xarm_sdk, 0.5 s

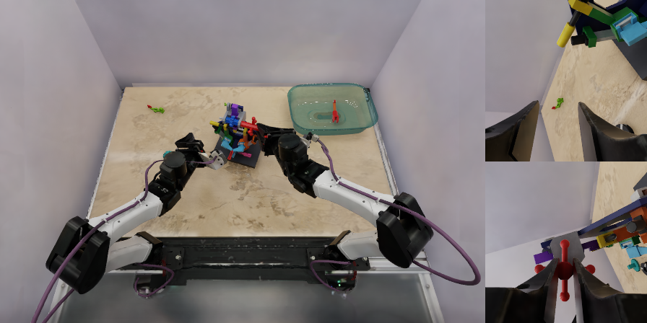R 361 -49 242, 94 24 -26, -29 9 -95, 18. L 347 172 186, 92 -34 -20, -33 -37 -87, 45. Camera -155 12 954, 48 0 -87, 0 -100 0
right.set_servo_cartesian([360.9, -48.7, 242.1, -105.5, 8.6, -78.2])
right.set_gripper_position(178)
left.set_servo_cartesian([347.3, 171.5, 186.4, -103.1, -26.6, -104.3])
left.set_gripper_position(444)

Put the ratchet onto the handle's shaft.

right.set_servo_cartesian([361.9, -50.3, 240.1, -105.7, 8.3, -79.4])
right.set_gripper_position(0)
left.set_servo_cartesian([353.7, 222.9, 144.6, -117.6, -46.3, -82.3])
left.set_gripper_position(430)
